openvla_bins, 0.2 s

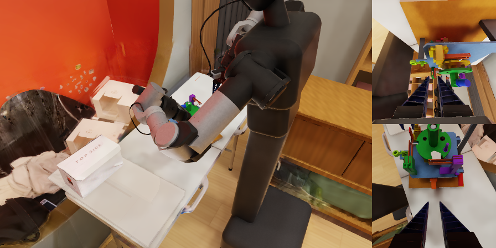R 146 -133 1304, -40 85 36, -61 -53 58, 29. L 24 -31 1164, 56 23 80, -61 -54 58, 24. Camera 942, 0 -73 -68

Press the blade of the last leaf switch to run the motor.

130 125 127 128 128 128 75 129 128 130 128 128 128 60
